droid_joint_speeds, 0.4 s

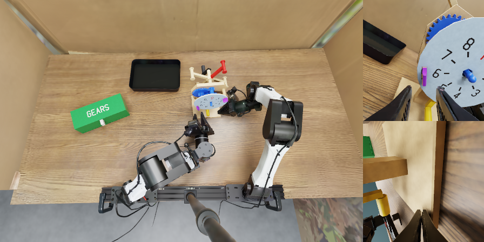R joints -6 130 83 -56 -54 -15, 377 -154 24, -3 81 -58, 3 -58 -81, 0. L joints -63 120 41 79 -66 -30, 321 -38 128, 100 6 -1, 6 -87 49, 29. Camera 33 34 893, 33 1 -94, -1 -100 -1

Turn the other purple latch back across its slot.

[0.00, 0.00, 0.00, 0.00, 0.00, 0.00, 1.00, 0.11, 0.03, 0.06, 0.02, 0.12, 0.01, 0.77]
